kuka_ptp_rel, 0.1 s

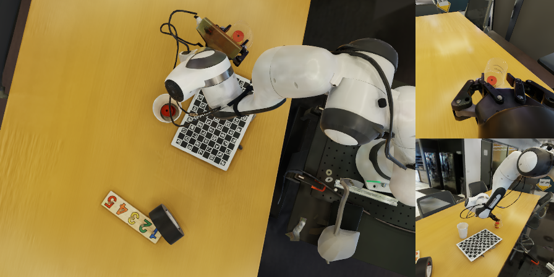R joints -11 38 10 -104 -59 105 -35, 549 -206 104, -28 -76 -59, -94 35 -1, 62. Camera 488 219 1473, 3 -7 -100, -94 -35 0

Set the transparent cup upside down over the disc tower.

PTP_REL {A1 -0.02, A2 0.20, A3 -0.06, A4 -0.04, A5 -0.12, A6 0.34, A7 0.26}
GRIP(62.2)
